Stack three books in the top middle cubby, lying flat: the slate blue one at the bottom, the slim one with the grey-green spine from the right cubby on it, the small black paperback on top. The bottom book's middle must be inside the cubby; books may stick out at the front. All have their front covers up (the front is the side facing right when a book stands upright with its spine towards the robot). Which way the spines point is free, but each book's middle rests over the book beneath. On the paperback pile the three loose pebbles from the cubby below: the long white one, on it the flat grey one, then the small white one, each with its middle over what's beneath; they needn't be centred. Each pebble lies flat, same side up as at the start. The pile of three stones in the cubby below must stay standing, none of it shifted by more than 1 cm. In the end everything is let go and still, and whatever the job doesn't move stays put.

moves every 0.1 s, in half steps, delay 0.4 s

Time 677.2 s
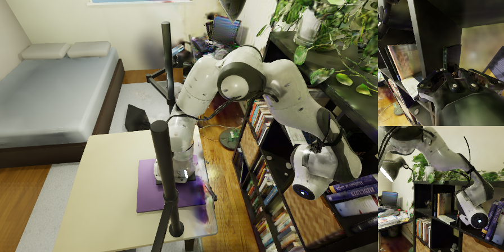C546 R668656372578506562562501422029e540567369

R494496505
R493498500
R492498497
R492498497
R493496500
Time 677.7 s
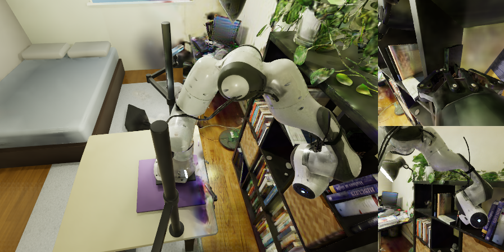C546 R668656374577506563563501422029e540567370

R493496502
R494498505
R495498504
R496500502
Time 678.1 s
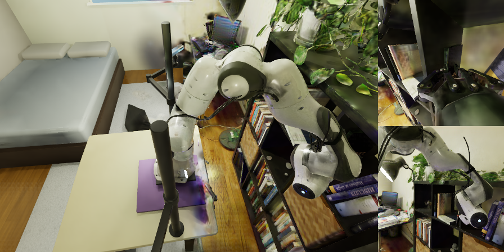C546 R668656374578507563563501422029e540567370

hold
hold
hold
hold
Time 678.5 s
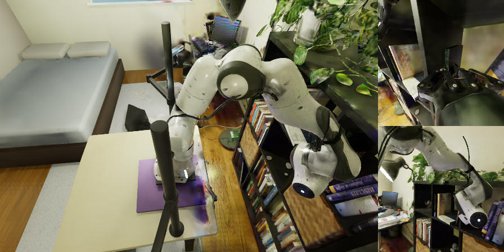C546 R667655374578507563563501422029e540567370

R507500513
R516500525
R520500530
R526500528
R533498520
R534496511
R537496511
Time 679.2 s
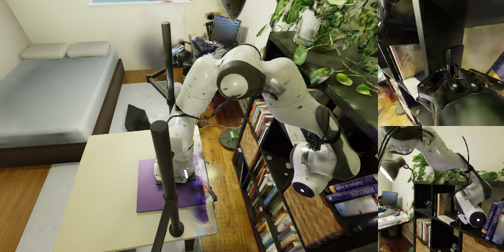C546 R667655375577507563563501423029e539567370

R540498513
R539500512
R540502513
R543506513
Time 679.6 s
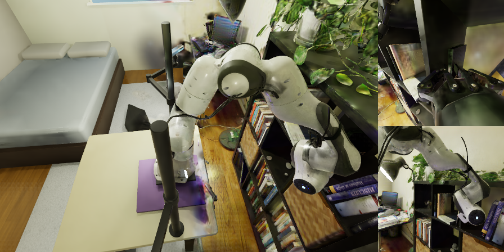C546 R668656378577508564564500423029e540567371

R539508512
R536510512
R533512513
R531512512
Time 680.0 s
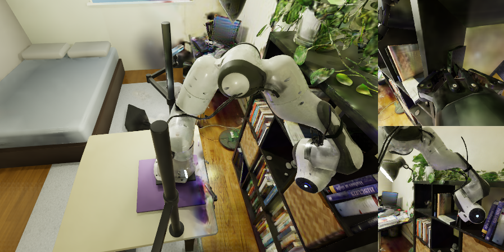C546 R670654378577508563564500423029e540567372

R531512512
R527512511
R519510512
R510506510
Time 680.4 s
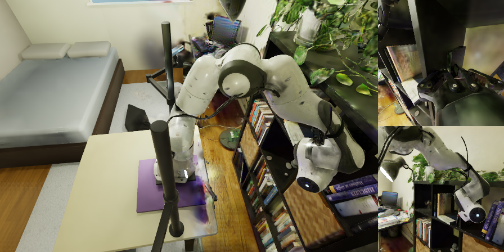C546 R671654378577508563563500423029e540567372

R503502510
R498498509
R495498509
R495498509
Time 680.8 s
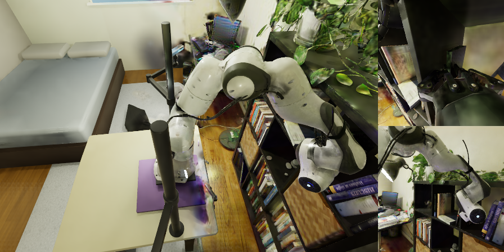C546 R674655378578507562562500422029e543569372

R500498497
R503498487
R504498485
R504498478
R504498472
R501498466
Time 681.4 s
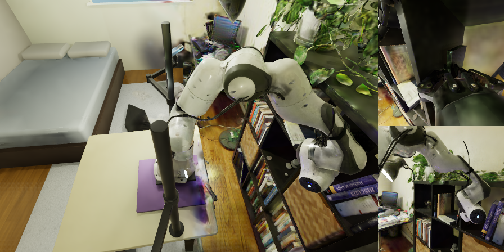C546 R675656378578507562562501422029e544570372

R500498464
R498498460
R496498459
R496498456
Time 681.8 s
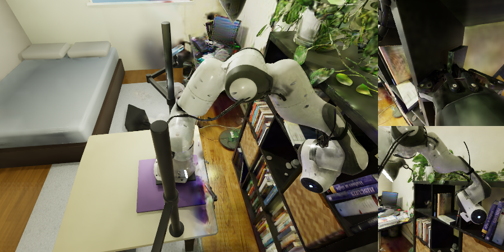C546 R677656379578507563563501422029e544570372

R495498461
R493498467497498500522
R492500471496498502522
R491500475496498502521
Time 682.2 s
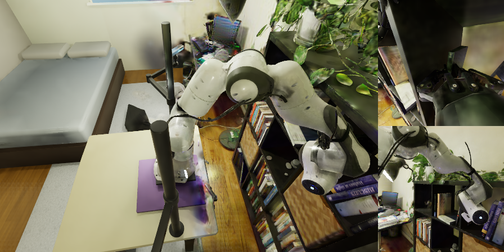C546 R678656377578506562562501422029e545571371

R489500474496498502508
R489500474
R490500477
R493498482
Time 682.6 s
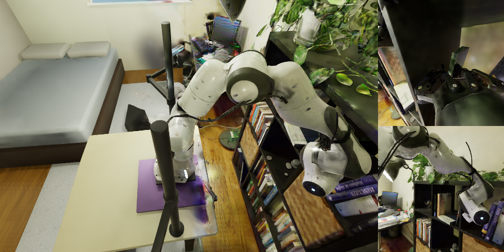C546 R678656375578506562562501422047e546572370

R495498494
R496496502
R496496505
R496496505
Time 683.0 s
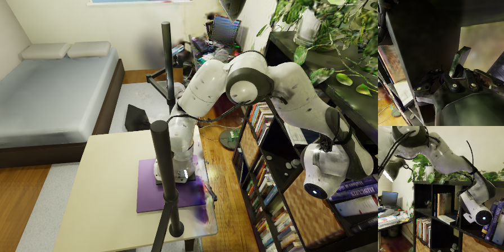C546 R678656373578507562562500422051e546572370

R498498503
hold
hold
hold
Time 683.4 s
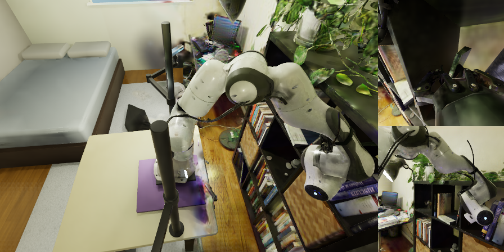C546 R677656372578507562563500422051e545572369

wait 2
R506500499506510505500
R512502497514520508500
R520502493519530512494
R523504493520536513494
R522504494522538514492
R519502495522538514500
R518500493523538515495
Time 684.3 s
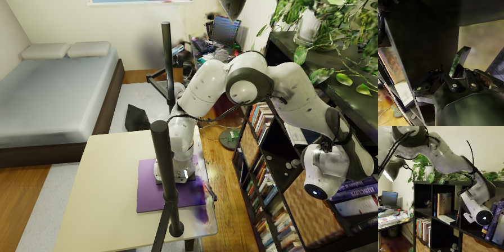C546 R678656372579507560560504420051e546571370

R516500492523538515500
R517500491523540515494
R516502492523540515500
R508502493517528511500
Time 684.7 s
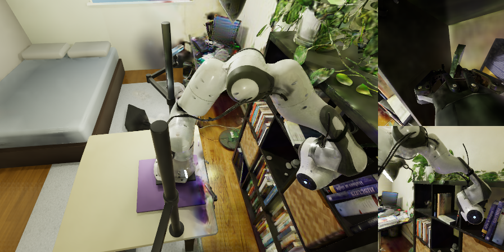C546 R682657371587507549548515414043e545571372

R502500497510518507500
R499500494506512505464
R497500490505510504464
R498500493503508502465
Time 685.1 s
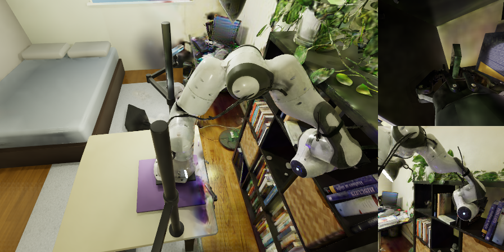C546 R686657370594509533529529409037e545570375

R498500496503508502481
R495504509502504501486
R496502512503502500487
R496502512500502500487
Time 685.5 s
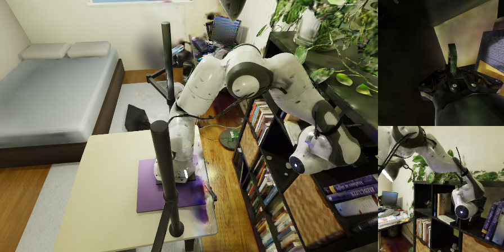C546 R686657370595510530526531409020e544570376

R496500512
R495500514
R496500512
R495500509
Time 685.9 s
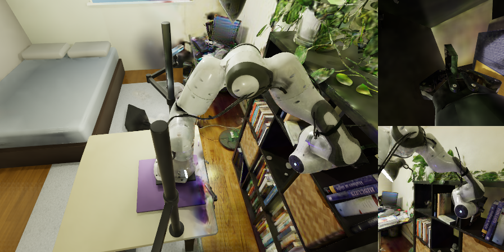C546 R687657368596510527523533408014e544570375

R469492501492492501490
R441484495480484503490
R439484494480484503490
R423478486474482508490
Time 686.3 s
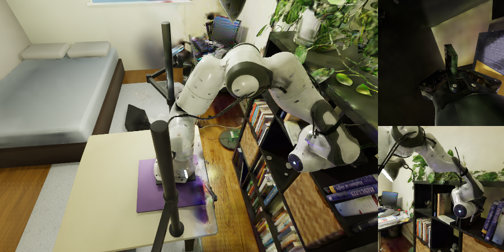C546 R687657368596511526522532408014e544569376

R414472477467480510490
R409468471462478514490
R408464462461480515490
R411464455461482518490
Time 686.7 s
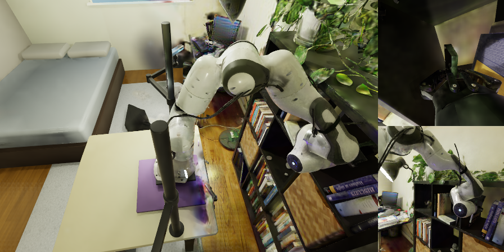C546 R683657369595513529525527407014e541567375

R414464454464484520490
R440468459476492515490
R448470460481494515490
R452474463484492518490
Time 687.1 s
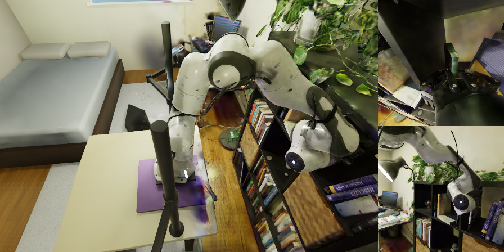C546 R670655369589526538536512407014e530561375

R455476463485492519490
R468474463489496514490
R471476462490498513490
R474478465491498511490
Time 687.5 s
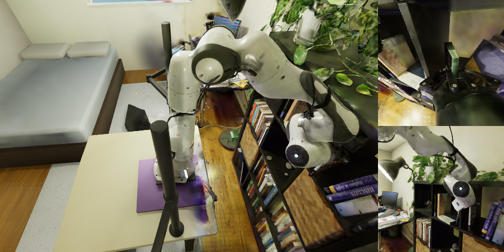C546 R661652367584538539541503409014e521557376

R477478465493500512490
R477478465494500511490
R480478464494500511490
R480478464493500510490
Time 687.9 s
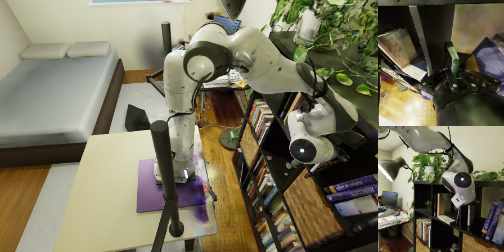C546 R654651366578548540545501411014e515556376

R480480464493500510490
R486480466495502506490
R491480465
R496482466
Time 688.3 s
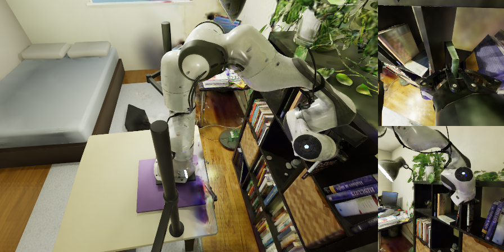C546 R652651365575553540547501412014e513555376

R498482466
R500482467
R500482467
R502482471
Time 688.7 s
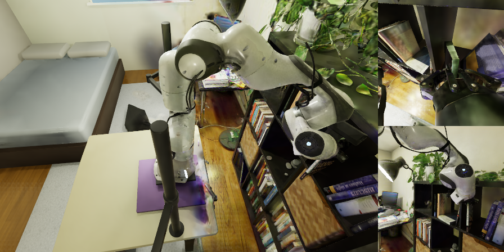C546 R649650365572557540548500412014e511554376

R505482481
R506486492
R507492500
R508496503
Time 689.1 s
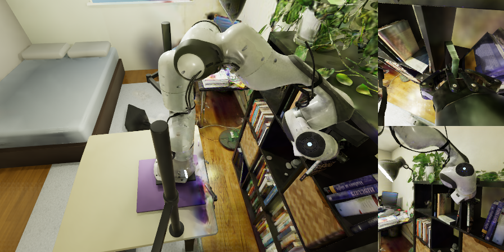C546 R648650362572558539547500412014e510554376

R506500505
R506502505
R504504505
R504504505
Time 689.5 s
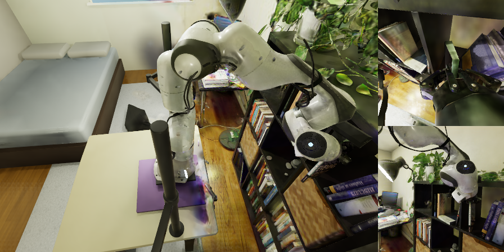C546 R648648360573558538546500411014e509554376

R503504502
R504504501
R503504500
R503504500
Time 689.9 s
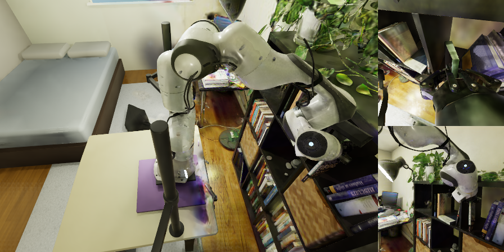C546 R649648360573557538546500411014e509554376

R503504500
R504504498
R504504498
R504504498
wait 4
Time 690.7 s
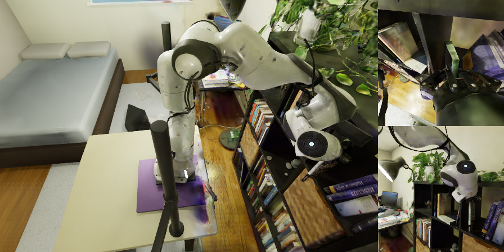C546 R649648361572557538547500412014e509554376

hold
hold
R474490485501494496490
R450482469502488491490
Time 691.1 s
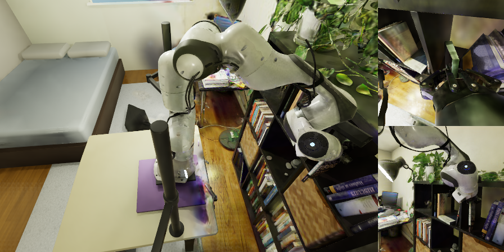C546 R649648360572558538547500412014e510554376

R427474454503484487490
R427472457500486487490
R412474460497484485490
R402478470491478483490
R401482477489476481490
R393492481484472478490
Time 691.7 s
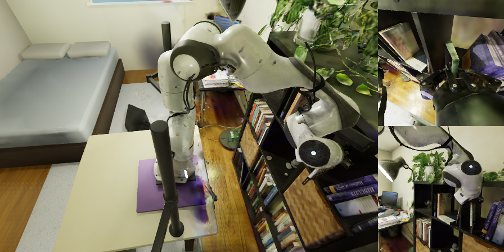C546 R646647356572555542550501414014e509554375

R390500486481468473490
R413502499484476478490
R416510514481474475490
R416516527479470471490
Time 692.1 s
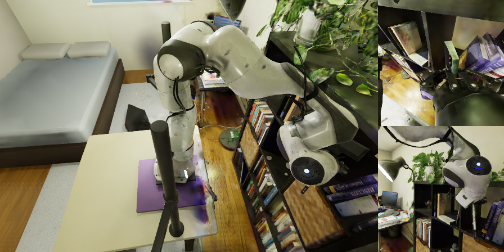C546 R636646349571552547558495419014e503554373

R412524549476464466490
R409530559476462462490
R411530573478464460490
R417526582480464460490
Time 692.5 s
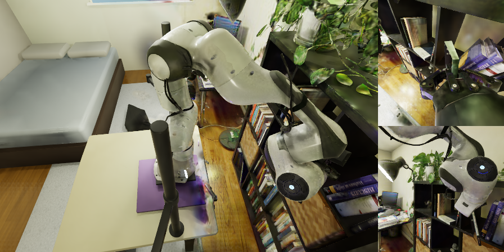C546 R626647345570549552565484426014e499553372

R435512571486474466490
R441504573488476466490
R442502579488474463490
R449496569491478465490
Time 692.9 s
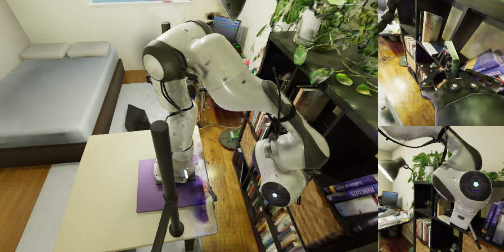C546 R615655353566545560575464444014e496553372

R446498577494478462490
R444496583495476461490
R452492572497480465490
R450492578498480460490
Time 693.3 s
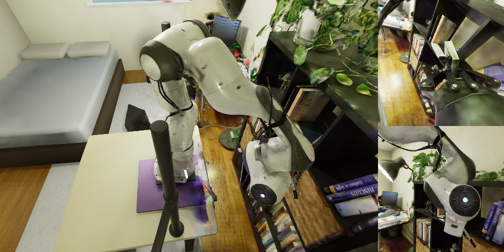C546 R609659361563541566577452457014e495553372

R449492582496476456490
R460488568498482463490
R460492572499482462490
R460496575499478456490
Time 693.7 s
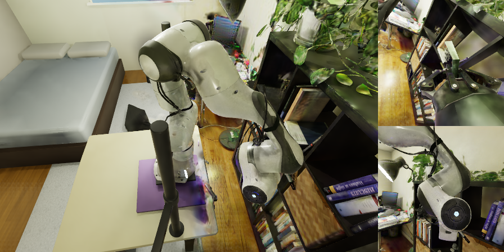C546 R601662371558535574574439471014e494553372

R461502584501474450490
R465514589500474447490
R477530589500474447490
R493540588500476447490
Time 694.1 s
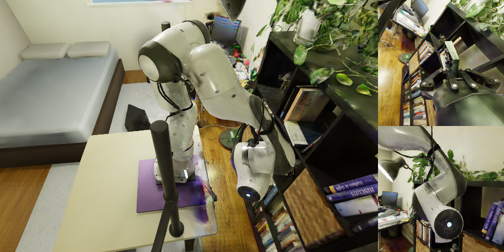C546 R595662380553527580566428481014e495553371

R507550586502478448490
R521558584501480450490
R524550564499484462490
R532556563497484465490
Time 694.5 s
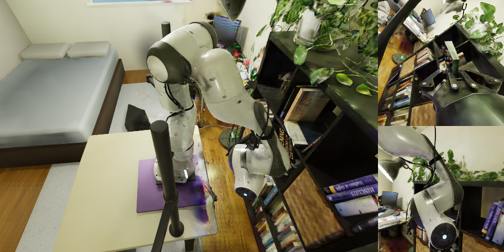C546 R590663391546518587552415490014e499554370

R537554561497484465490
R536548558500486464490
R531546554500486467490
R525544547499488472490
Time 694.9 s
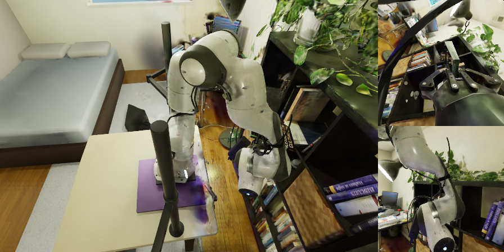C546 R591670404537508593531405496014e520558370

R522538537499492474490
R518528532500494477490
R516520528500496480490
R513512523501498483490
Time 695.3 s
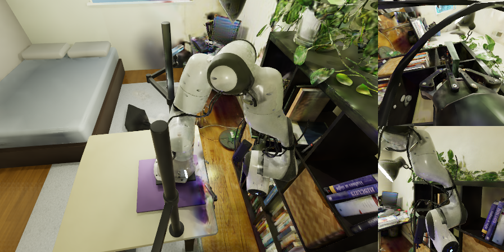C546 R595677410530505595519402499014e534564371

R512510517501502486490
R510510513501504488490
R509510512502504491490
R509512512503506492490
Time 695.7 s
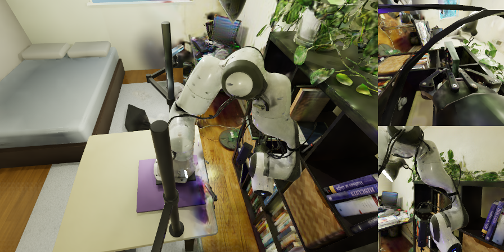C546 R597683414523504597510401502014e543569373

R509510512503506492490
R506506512503506492490
R503502510503504492490
R501498511503504492490
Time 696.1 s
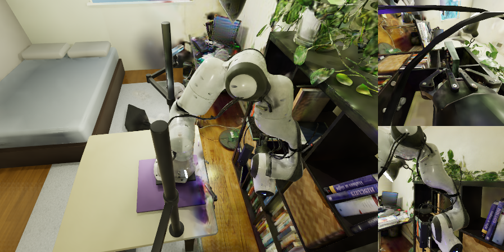C546 R599685415522505597508400503014e545571373

R501496511503504492490
R500496510503506492490
R500496510503506492490
R498496509503504492490
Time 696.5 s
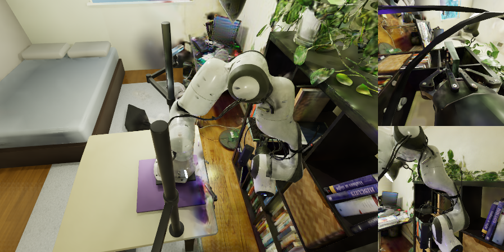C546 R600687415522505597508400503014e547572373

R494498508
R494498505
R496498502
R497498500
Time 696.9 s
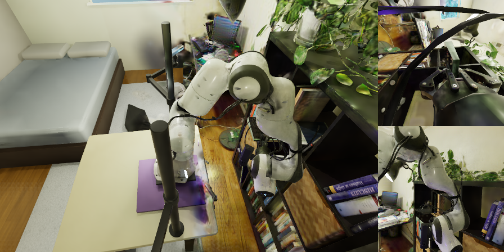C546 R601687416523504597507400502014e548573373

hold
hold
R500496500
R500496500
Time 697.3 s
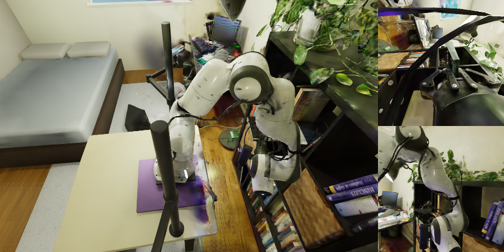C546 R600687417524502597504400501014e548573374

R500496500
hold
hold
hold
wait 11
